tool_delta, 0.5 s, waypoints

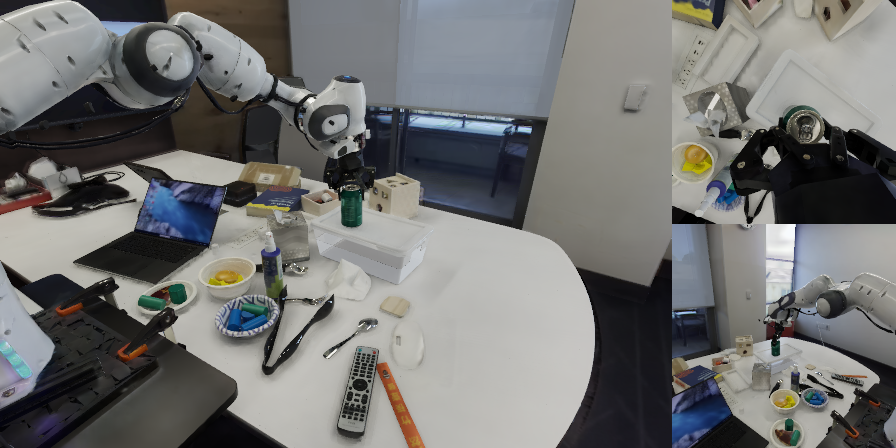R 39 404 1022, 3 97 23, 100 -3 -4, 65. Camera 614, -1 43 90, 100 2 0

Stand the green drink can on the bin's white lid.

R508494505503503499499
